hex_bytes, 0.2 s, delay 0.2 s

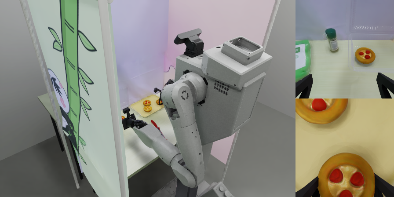R 112 1124 1591, -42 91 6, 17 1 99, 67. L -177 999 1190, -60 36 72, 77 1 64, 89. Camera 1149, 0 56 83, 100 0 0

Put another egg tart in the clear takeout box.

92476A72E845822723547800800800800800800032
